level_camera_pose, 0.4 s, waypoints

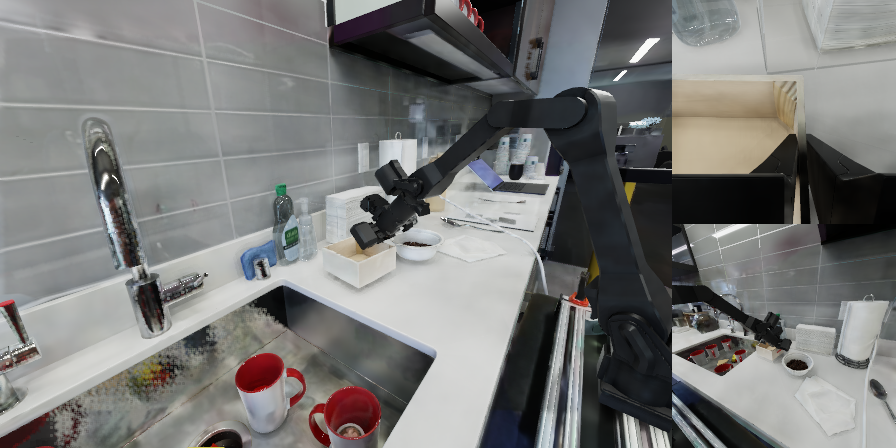R 81 280 681, -43 73 53, 76 -2 65, 3. Camera 349, -1 31 95, 100 4 0
R520570420457573553576498565003

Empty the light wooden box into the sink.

R521575421457573553578500563000
